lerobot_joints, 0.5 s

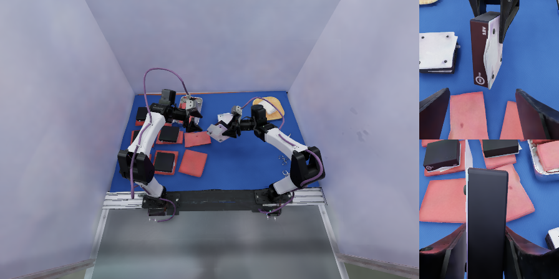R joints 19 88 58 1 -59 -16, 319 -48 196, 14 96 -25, 97 -19 -18, 32. L joints -14 96 91 -50 65 53, 332 76 266, 1 -93 -35, -100 -1 0, 74. Camera -140 45 955, 47 -1 -88, -4 -100 0
{"right_j1.pos": 18.9, "right_j2.pos": 88.0, "right_j3.pos": 57.7, "right_j4.pos": 1.1, "right_j5.pos": -59.5, "right_j6.pos": -15.9, "right_grip.pos": 37, "left_j1.pos": -13.8, "left_j2.pos": 95.5, "left_j3.pos": 90.6, "left_j4.pos": -50.2, "left_j5.pos": 64.7, "left_j6.pos": 52.9, "left_grip.pos": 86}

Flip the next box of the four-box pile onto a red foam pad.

{"right_j1.pos": 20.4, "right_j2.pos": 88.1, "right_j3.pos": 56.3, "right_j4.pos": 1.9, "right_j5.pos": -64.3, "right_j6.pos": -25.2, "right_grip.pos": 19, "left_j1.pos": -16.5, "left_j2.pos": 89.8, "left_j3.pos": 82.4, "left_j4.pos": -45.2, "left_j5.pos": 63.2, "left_j6.pos": 48.9, "left_grip.pos": 86}
